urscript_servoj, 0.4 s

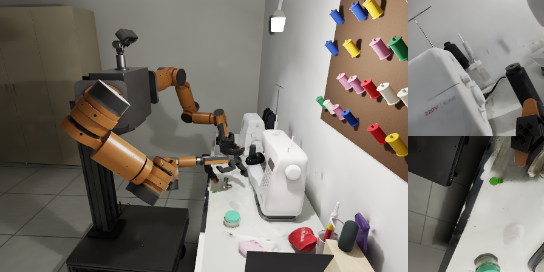R joints 138 -94 -15 58 -38 -85 -76, 448 -86 61, 16 -10 -98, -93 31 -19, 121, tips -94 -57 162, -157 -183 140, -133 -206 137, -37 -90 42, -19 -109 35. L joints -92 -71 -99 90 -86 -69 -18, 536 232 103, 93 17 -32, 23 -96 16, 53, tips -95 74 149, -105 127 153, -81 145 151, -37 91 42, -19 109 34. Camera 456 -1215 715, -10 93 -34, 99 10 0
servoj([2.4154, -1.6406, -0.2647, 1.0039, -0.6574, -1.4917, -1.3343]) # right
rq_move(49) # right
set_thumb([-0.094, -0.057, 0.162]) # right
set_index([-0.157, -0.183, 0.140]) # right
set_middle([-0.133, -0.206, 0.137]) # right
set_ring([-0.037, -0.090, 0.042]) # right
set_little([-0.019, -0.109, 0.035]) # right
servoj([-1.6011, -1.2344, -1.7357, 1.5788, -1.5055, -1.1979, -0.3141]) # left
rq_move(166) # left
set_thumb([-0.095, 0.074, 0.149]) # left
set_index([-0.105, 0.127, 0.153]) # left
set_middle([-0.081, 0.145, 0.151]) # left
set_ring([-0.037, 0.091, 0.042]) # left
set_little([-0.019, 0.109, 0.034]) # left

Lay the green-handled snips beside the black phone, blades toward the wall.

servoj([2.3854, -1.6389, -0.2658, 1.0007, -0.6720, -1.5480, -1.3190]) # right
set_ring([-0.038, -0.091, 0.042]) # right
rq_move(167) # left
set_thumb([-0.095, 0.073, 0.150]) # left
set_ring([-0.037, 0.091, 0.043]) # left
